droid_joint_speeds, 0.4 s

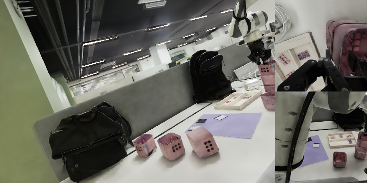R joints -42 29 1 -98 -1 124 -117, 492 -436 204, -5 1 -100, -97 25 5, 30. Camera -83 600 399, 95 -30 -7, -31 -88 -36

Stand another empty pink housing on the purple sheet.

[0.00, -0.08, 0.00, 0.05, 0.00, -0.13, 0.00, 0.64]
